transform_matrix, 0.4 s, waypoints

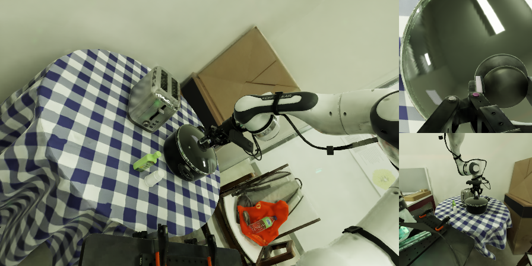R 578 -142 163, 1 0 -100, 2 100 0, 48. Camera 18 512 612, 62 -64 -46, -15 -67 73
matrix: -1.000 0.025 0.005 0.578 0.025 1.000 0.002 -0.142 -0.005 0.002 -1.000 0.163; gripper: 0.048

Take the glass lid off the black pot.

matrix: -1.000 0.024 0.000 0.492 0.024 1.000 0.004 0.011 0.000 0.004 -1.000 0.214; gripper: 0.008
